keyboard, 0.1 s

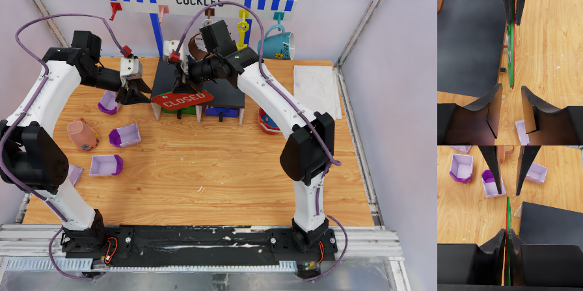R -115 603 492, -90 44 2, -6 -17 98, 5. L -200 636 494, 86 49 13, 6 15 -99, 28. Camera 855, 1 89 46, 100 -2 0

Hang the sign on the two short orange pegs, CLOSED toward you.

R> x5 L> d2 f1 x1
